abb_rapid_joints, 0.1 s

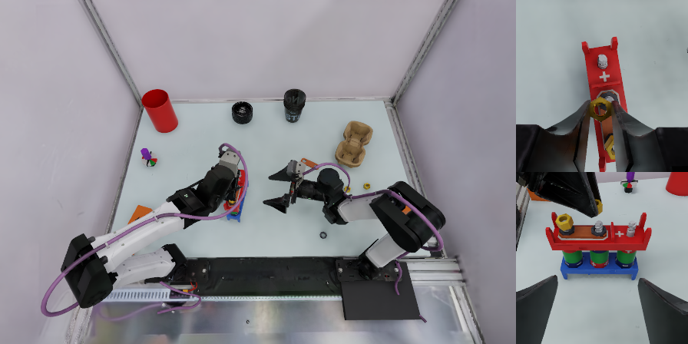R joints 36 90 23 64 -42 -2, 231 5 150, 20 98 -4, 98 -20 0, 87. L joints -48 60 41 -19 -24 -15, 247 129 169, 79 -26 -56, -33 -94 -3, 22. Camera -183 30 969, 51 1 -86, 0 -100 -2
T_ROB_R: MoveAbsJ [36.2,90.0,23.2,63.7,-41.7,-1.5], vmax, fine, tool0;
T_ROB_R: g_MoveTo 87.3;
T_ROB_L: MoveAbsJ [-47.9,59.6,40.6,-19.3,-24.1,-15.3], vmax, fine, tool0;
T_ROB_L: g_MoveTo 21.9;

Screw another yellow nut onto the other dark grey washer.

T_ROB_R: g_MoveTo 87.8;
T_ROB_L: MoveAbsJ [-48.1,59.5,39.6,-15.1,-22.3,-13.8], vmax, fine, tool0;
T_ROB_L: g_MoveTo 8.6;
